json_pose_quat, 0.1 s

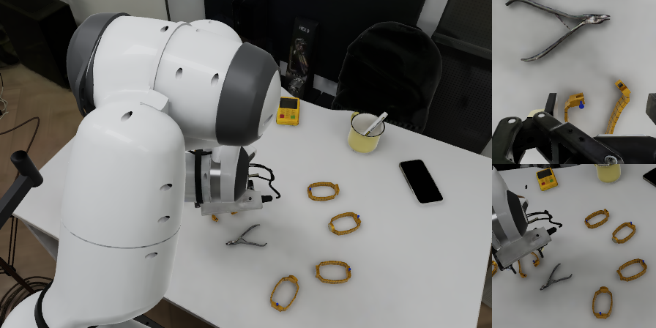R 445 147 44, 0 1 -100, -63 77 1, 89. Camera -11 -190 962, 53 32 -79, 52 -85 0
{"arm": {"position": [0.445, 0.147, 0.044], "rotation": [0.004, -0.336, 0.942, 0.005], "gripper": 0.089}}

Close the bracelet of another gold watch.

{"arm": {"position": [0.449, 0.153, 0.036], "rotation": [-0.003, -0.347, 0.938, 0.000]}}
